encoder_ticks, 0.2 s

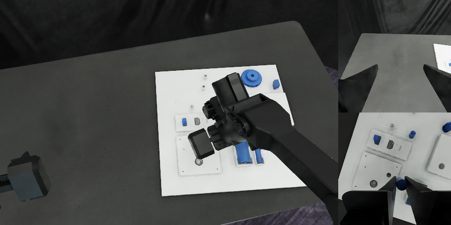R joints 9 102 73 -43 0 -1, 387 -193 81, 30 4 -95, 16 -99 1, 13. L joints -1 71 75 -44 0 -1, 357 241 291, 77 -2 -64, -1 -100 2, 86. Camera 152 -6 749, 44 -10 -89, -25 -97 -1
2150,3209,2881,1555,2052,2039,13,2035,2854,2900,1549,2051,2035,86

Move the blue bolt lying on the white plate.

2240,3216,2855,1563,2051,2048,8,2035,2854,2900,1549,2051,2035,86
